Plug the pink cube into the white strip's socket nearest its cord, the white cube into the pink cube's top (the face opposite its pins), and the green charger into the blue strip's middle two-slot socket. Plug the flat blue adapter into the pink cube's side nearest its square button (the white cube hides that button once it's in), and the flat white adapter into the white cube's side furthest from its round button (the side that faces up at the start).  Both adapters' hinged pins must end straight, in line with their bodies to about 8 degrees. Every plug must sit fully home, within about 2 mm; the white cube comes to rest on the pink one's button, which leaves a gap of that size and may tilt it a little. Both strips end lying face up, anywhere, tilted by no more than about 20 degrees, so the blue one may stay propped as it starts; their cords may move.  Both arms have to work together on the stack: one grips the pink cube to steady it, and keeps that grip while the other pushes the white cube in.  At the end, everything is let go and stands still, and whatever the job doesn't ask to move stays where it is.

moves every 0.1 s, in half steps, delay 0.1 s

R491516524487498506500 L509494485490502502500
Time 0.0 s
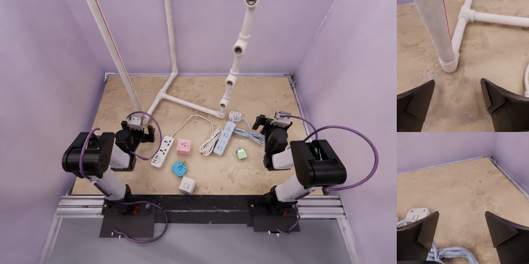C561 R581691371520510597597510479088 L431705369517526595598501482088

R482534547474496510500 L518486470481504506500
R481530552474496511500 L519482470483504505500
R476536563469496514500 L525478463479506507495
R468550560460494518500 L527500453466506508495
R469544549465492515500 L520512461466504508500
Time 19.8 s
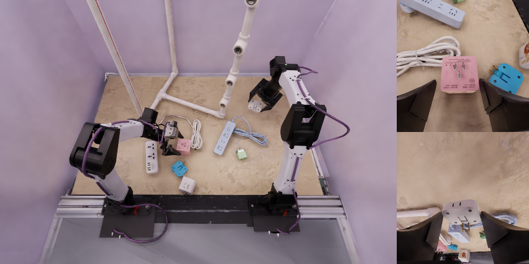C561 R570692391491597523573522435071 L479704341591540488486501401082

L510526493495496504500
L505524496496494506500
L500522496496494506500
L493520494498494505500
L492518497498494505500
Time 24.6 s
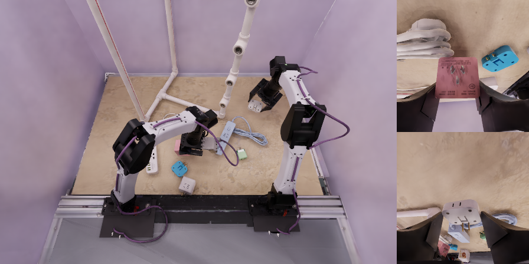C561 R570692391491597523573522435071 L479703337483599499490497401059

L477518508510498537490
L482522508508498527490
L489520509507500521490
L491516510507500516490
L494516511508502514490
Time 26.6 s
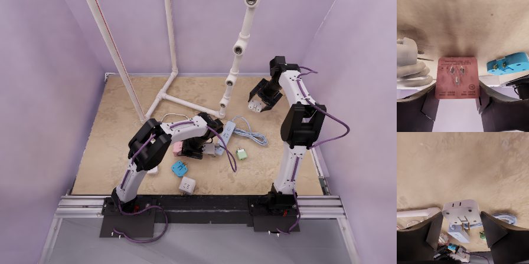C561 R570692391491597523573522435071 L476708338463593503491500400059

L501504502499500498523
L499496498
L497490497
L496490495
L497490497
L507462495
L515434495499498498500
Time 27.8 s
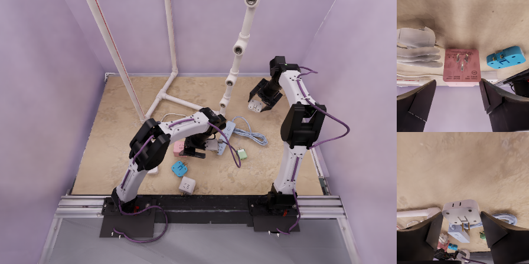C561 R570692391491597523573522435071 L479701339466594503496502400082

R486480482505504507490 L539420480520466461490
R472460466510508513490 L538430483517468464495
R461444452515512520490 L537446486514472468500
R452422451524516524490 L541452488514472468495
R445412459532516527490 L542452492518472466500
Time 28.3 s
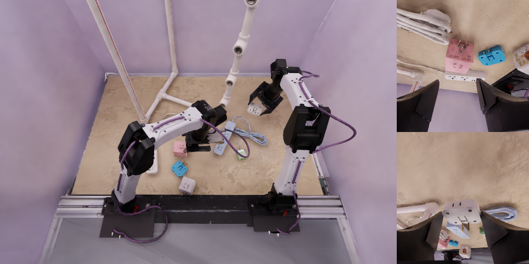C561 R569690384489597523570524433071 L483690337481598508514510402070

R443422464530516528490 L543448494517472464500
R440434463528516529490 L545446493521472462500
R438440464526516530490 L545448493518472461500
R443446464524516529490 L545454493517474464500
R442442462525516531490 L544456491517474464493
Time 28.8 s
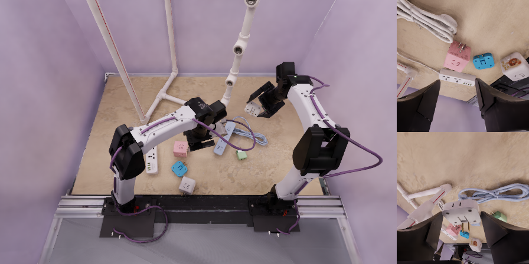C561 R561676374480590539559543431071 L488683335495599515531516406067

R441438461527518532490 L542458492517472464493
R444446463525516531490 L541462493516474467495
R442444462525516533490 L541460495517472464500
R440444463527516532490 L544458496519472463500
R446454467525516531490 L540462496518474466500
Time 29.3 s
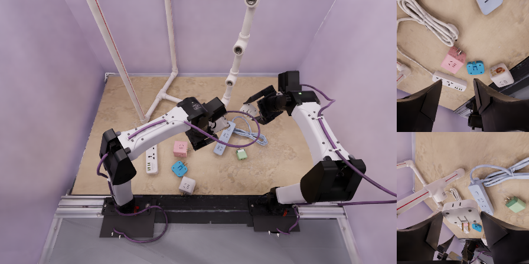C561 R552665364473580553545559433071 L492676334507597523547517413060

R444452463525516531490 L542458497519472463493
R447446464525518533490 L544456500519470463493
R454456470524518529490 L541458504520472465494
R455456467524520529490 L542456506521470464500
R455456467526524530490 L542454506523468463500
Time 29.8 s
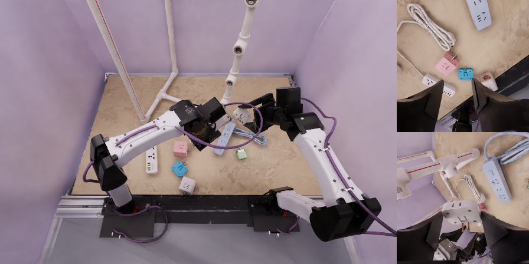C561 R541655351465566566529575440071 L497671331519593532563513423053

R461466476523522527490 L538458507522472466500
R462462473524524529490 L541452508523470463500
R463456477525528531490 L543450507522468462500
R468464481523526527490 L539454509521470464500
R481474497515522520490 L543450507524468461494
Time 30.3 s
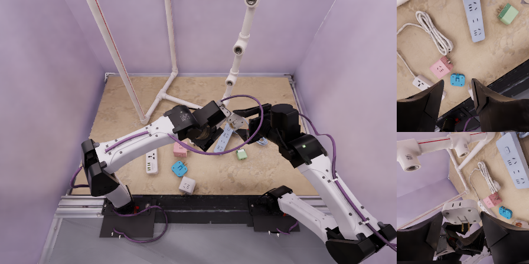C561 R532649341462554575515584448071 L501666330526587542574510433053

R503484521510522513490 L543446509525464458494
R507496532506518508490 L547440508527460453494
R503500527505512507490 L550434509528458450500
R500502524506508504490 L551432510529456448500
R498502521506506504490 L549430511529454448500
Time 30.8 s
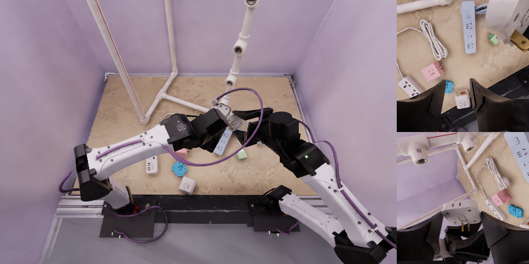C561 R531646339464548580506587451071 L506660328532577556585502448046

R497502519503504503490 L547432512529452446495
R497498512 L544432511530452445495
R497494508 L542432512530452445500
R499494503 L541430513530452445500
R502496499 L531438515524462455500
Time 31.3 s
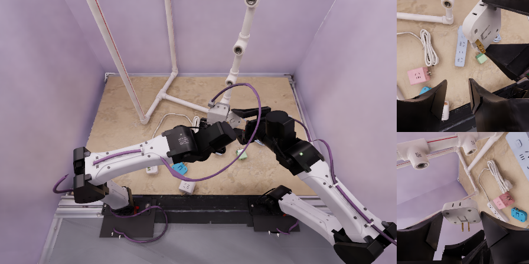C561 R530647342465547581504587452071 L514652326533559573594486469042

L526442515523464457500
L524448515522466460500
L526450510521468462500
L526460508517474469500
L524464509516476471500
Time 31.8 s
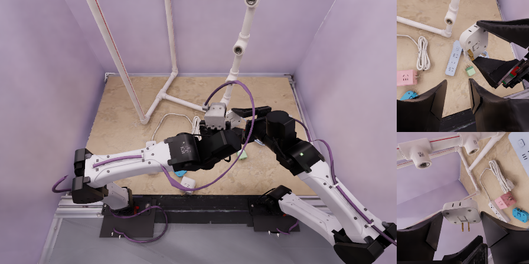C561 R531646342465546582504588452071 L516647326530548582595474480042

R502504499 L525466511515478474500
R499504498 L527462508516478471500
R499504498 L529460507516478471500
R499504498 L529456507517478469500
R499504498 L526458508515482474500
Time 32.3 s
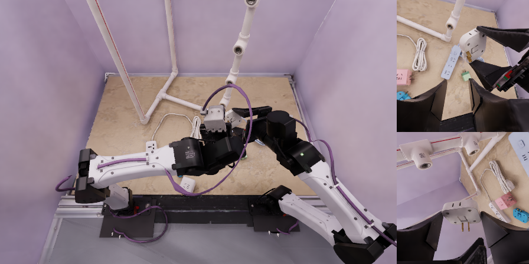C561 R531646342465546582504588453071 L518646326526542587594468488042

R499504498 L519462509512486477500
R499504498 L517466508509490481500
R499504498 L517468508508492483500
R499504498 L516470506509492485500
L516470506509492485500
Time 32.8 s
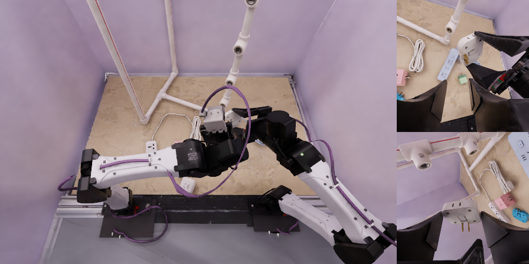C561 R531646342465546582504588452071 L519644327524539589593463491042

L515476504508494488500
L510486502505496491500
L505494502
hold
hold
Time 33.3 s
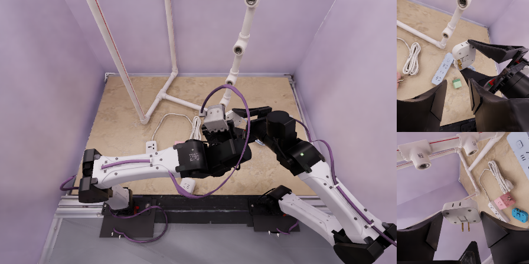C561 R531646342465546582504588452071 L521641327524534591590458492042

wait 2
L501508513496502500500
L502512523495500498500
L502516530492500497500
L505520531493502499500
L506522528492504501500
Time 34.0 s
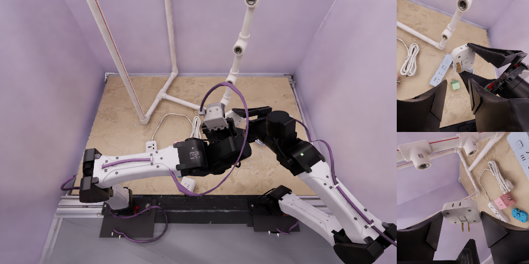C561 R531646342465546582504588452071 L521640330523533591589455494042

L508522523494504501500
L506522515493506505500
L506522515495506504500
L505524515496506506500
L504524520496506506500
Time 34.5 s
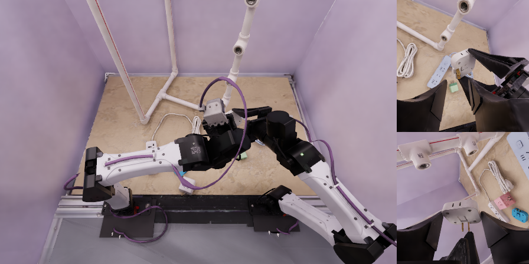C561 R531646342465546582504588452071 L523641333523534591588453495042

L503526516496506506500
L503528512495506509500
L501528506495506509500
L499530503496506511500
L497528503496506511500
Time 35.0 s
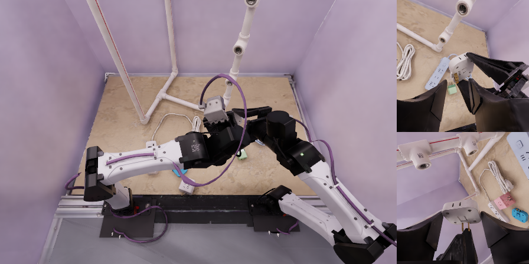C561 R531647342465546582504588452071 L523641335524534591587452495042

L497526503495506509500
L497524503495504509500
L496518502496502506500
L499510498
L499508498
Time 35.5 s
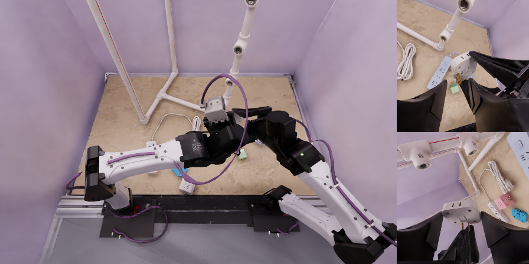C561 R531647342465546582504588452071 L523643335525536590589454494042

L497506499
L497506499
L496504500
L497504499
hold
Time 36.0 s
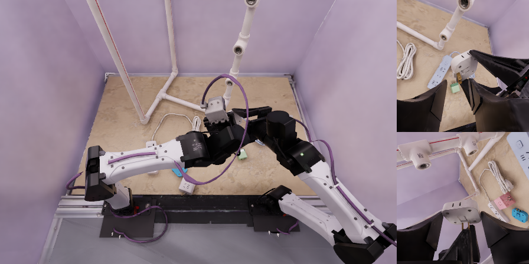C561 R531647342465546582504588452071 L523644335525537590589455494042

hold
hold
hold
hold
hold
L500498500502500499460
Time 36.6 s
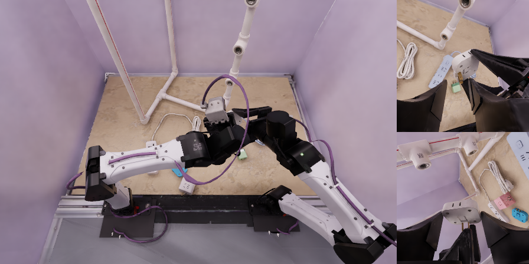C561 R531647342466546582504588452071 L523644335524537590590456494042

L498498501502500499460
L498498501502500499470
L496496502502500499494
R500496500 L498494501502500499494
R500496500 L496494502502500499494
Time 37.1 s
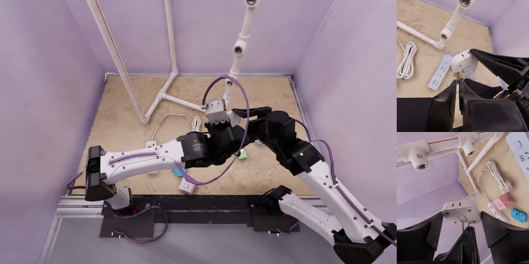C561 R531647342466547581505587452071 L523645335525537590589455494006

R500496500503502501514 L496494502
R500496500503502501514 L496494502
R501494502501502502514 L496494500
R500494500 L498488501
R500494500 L498484501
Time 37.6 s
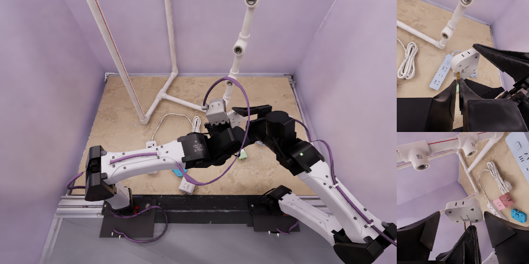C561 R531647342466547581505587452084 L523646335524537590590457493006

R500494500 L500484500
R500494500 L500486500
R494494496501484502500 L498486501506512489494
R490494493501466502500 L496488502513524481494
R487494490498452501500 L496490502518536477494
R482494488500442500500 L510482502521546469494
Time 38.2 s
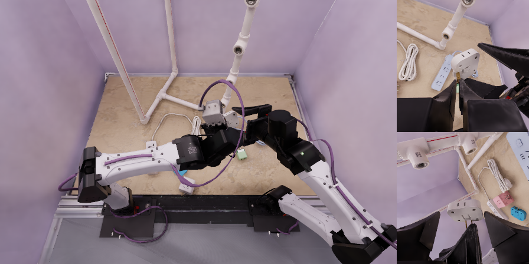C561 R532647342462547580506587451084 L520648335528535589589457489006

R470492482499432498500 L527472501524552465494
R464490479497428499500 L536474497524556465494
R467486475497428499500 L539472494526558465494
R471490469495428498500 L540470491526560465494
R476490465493428499500 L536468488528562464494
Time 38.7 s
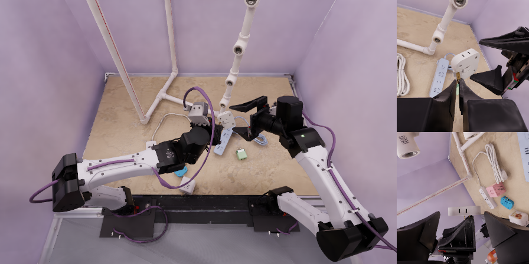C561 R530648344440550562521585451084 L517650338551521583578448465006

R481492467490430498500 L535464485529562463494
R485496467491446500500 L534460478524550470494
R492498466492464501500 L534458474518538477494
R495496465495478504500 L534456472514528483494
R499490472497486503500 L526466475510522487494
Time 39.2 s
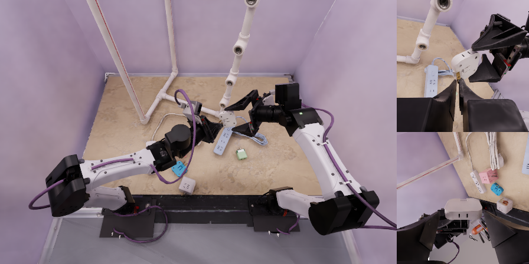C561 R527648343426554540536582456084 L518649339569506572561443445006

R500488480500490504500 L520478480507518490494
R500486485499492503500 L517484484506514493494
R501488488500494504500 L514488487504512494494
R501490493 L509496491503508497494
R501496497 L505502496
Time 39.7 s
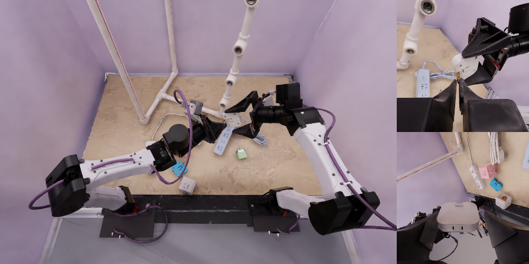C561 R527647340424553537537582457084 L520645337574499567554442439006

L504508498
L503510501
L499510503
L500510504
L499510503
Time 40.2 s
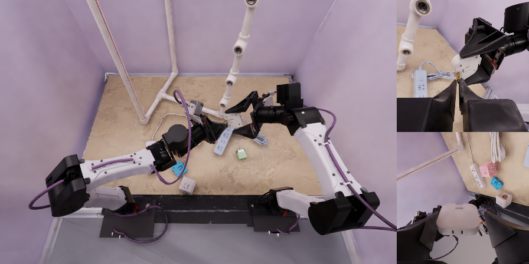C561 R527646340423553536536583457084 L521645336576498565552442437006

L501506502
L501506502
L500506504
L500506504
L499504503
hold
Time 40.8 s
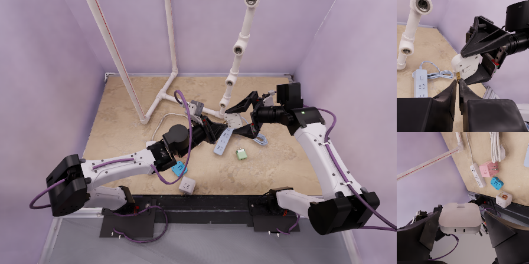C561 R527646340423553536536583457084 L521646336576499565553442438006

hold
hold
R501500502500500500460
R501500502500500500460
R501500502500500500460
R500502500499500498460
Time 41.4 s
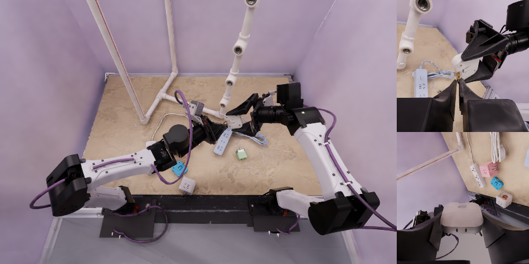C561 R527646340423552536536583457065 L521646336576499565553442438006

R500502500499500498460
R500502500499500498460
R501502502493488505490 L498500501506512493494
R501502502488474512490 L497502503512524488494
R499504503482462519490 L498504501518536481494
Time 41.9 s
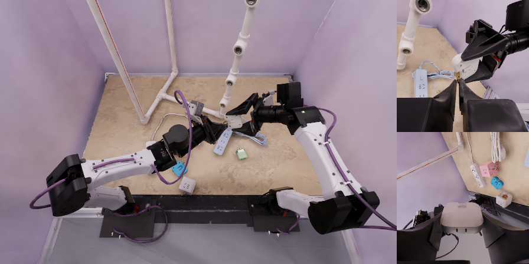C561 R526646340422552534537583457065 L521645337577497564551442436006

R502506499479458522490 L500506500522544480494
R503504492479456522490 L503504492523550477494
R503498483478454525490 L505500487524552476494
R504496479479452527490 L503496481526554475494
R501494473478452529490 L503496477526556475494
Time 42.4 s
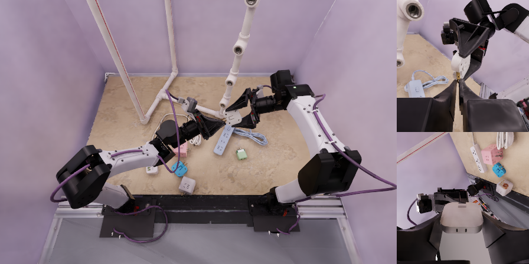C561 R526647345411545505539581457065 L520648341587480544528446420006

R501492467482464523490 L502492471518546481494
R501488462487478519490 L502486466513534485494
R501480462493488514490 L502480464507524490494
R500478470496494511490 L500478471506518493494
R499482478497496508490 L499482478504512494494
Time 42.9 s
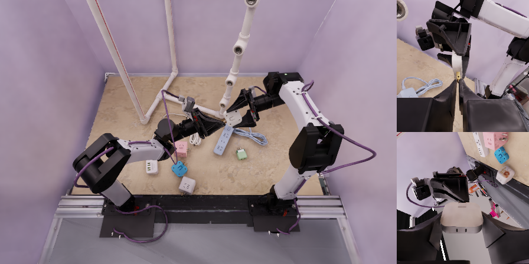C561 R527648343408538489539581457065 L520649340591472529512450414006

R499486483497498508490 L499486483502510495494
R499488487498498505490 L501488487500508496494
R499490492 L500490491500506496494
R498492495 L500492496
R497496499 L499494498
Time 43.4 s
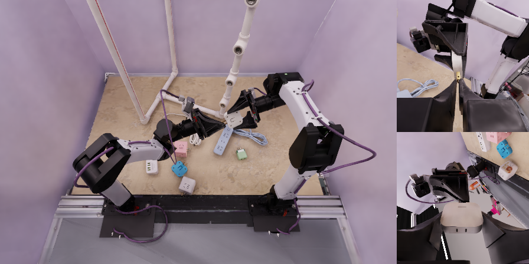C561 R527647341408536487538581456065 L520647338592470524507451413006

L500496500
hold
hold
hold
hold
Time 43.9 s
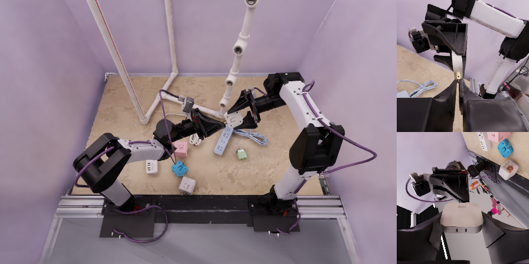C561 R527646341407535487537582456065 L520647338592469524506451413006

R500500500
L500500500
L500500500500500500538
L500500500500500500538
L500502500500500500533
R502502495 L502506504
R502502495494500496490 L502508505
R502500495 L501508506
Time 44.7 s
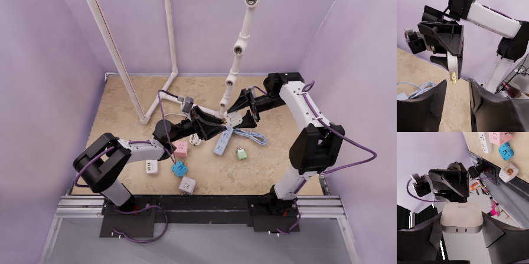C561 R526646341407535488536583458065 L520646337592467522504452412043

R502500495 L502508505
R502500495 L487514501
R503500497 L472518497
L447526493
L426528487497500503500
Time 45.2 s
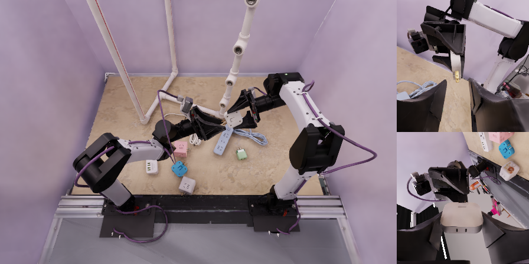C561 R526646341407534487536582456065 L518648338592469524506451413043

L417502500501504506500
L417472515505506507500
R501502502 L427462523506510508500
R486506478511492495490 L436472528500512515500
R468510453518484496490 L444476531495514518500
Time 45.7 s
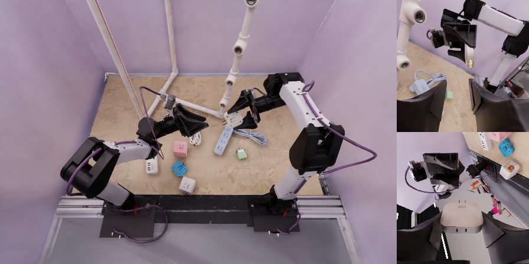C561 R527646340407535487537582456065 L503649343593473526510451413043

R455512433524476496490 L447476534496514519500
R444516418528472494490 L463482516495512513500
R444520422530472493490 L484490498495512509500
R447526429528474494490 L498496486494510507500
R449528433530474493490 L502492484497508503500
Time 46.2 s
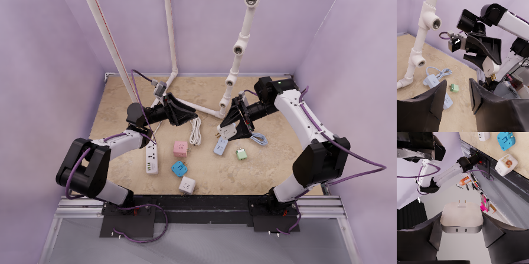C561 R519646326411540478545585472065 L494647350595481523511450414043

R447530436532474493490 L500488489
R452528445530476493490 L499482492
R452528447534476492490 L499482494
R453528449539474489490 L499486498
R458528455544474487490 L500494500
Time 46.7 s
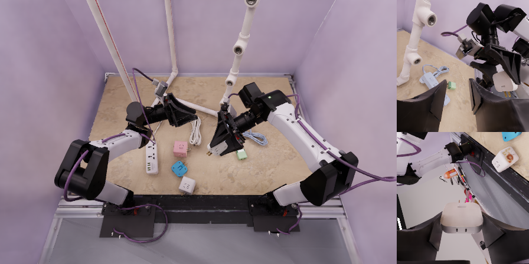C561 R510648312418548470552586495065 L495646349596482520509450414043

R464526463548474485490
R477524484550476484490 L501504502
R484518498554478483490
R493510514558478483490
R500510520559478480490
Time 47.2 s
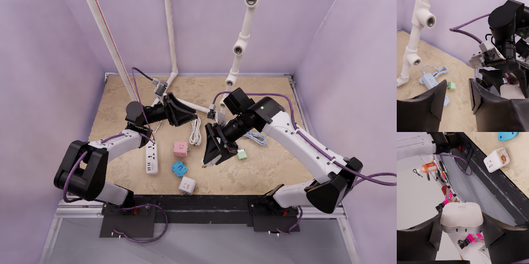C561 R506650303429565472558576528065 L495645349596482520508450414043

R503520521558476479490
R503528521555474476490
R494542516553472472490
R484552514551470471490
R471564508548468470490
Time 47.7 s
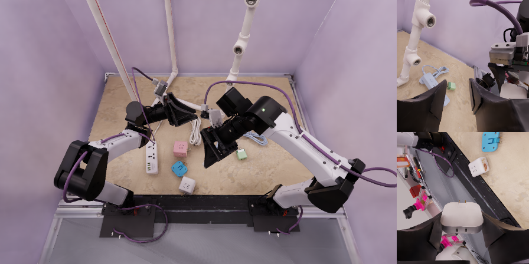C561 R507651303440578482560559554065 L495645349596482520508450414043

R462572508548468470490
R452578506546468471490
R441582504545468473490
R446568511536476482490
R443572510534476483490
